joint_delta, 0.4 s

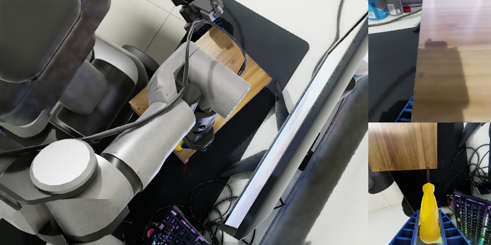R joints -122 -27 97 -91 65 -81 100, 299 -5 267, -5 -22 -97, 96 -29 2, 27. L joints 36 19 6 -94 -57 -32 23, 239 317 16, 86 -24 -45, -27 -96 -1, 13. Camera 385 -123 1209, -10 16 -98, 85 52 0

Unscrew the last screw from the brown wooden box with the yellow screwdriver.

R499499499497499500503473 L500500500500500500500487
